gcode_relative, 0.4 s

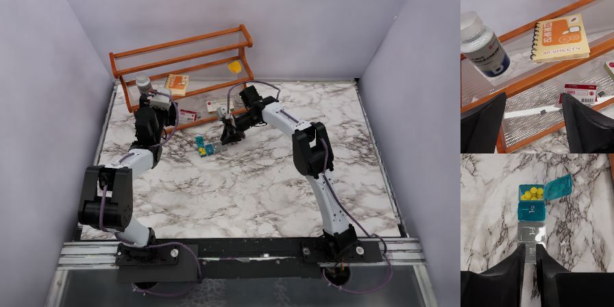R 409 57 58, -24 84 -48, 96 29 2, 15. L 475 275 189, 99 -5 -12, -7 -97 -22, 67. Camera -155 47 962, 49 -2 -87, -1 -100 1

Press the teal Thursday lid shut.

T1 G91 G1 X0.8 Y-0.2 Z-5.5 A-0.2 B-0.1 C-0.2 S14.1
T2 G91 G1 X-22.2 Y-45.3 Z-45.1 A-0.4 B10.0 C-25.1 S68.4
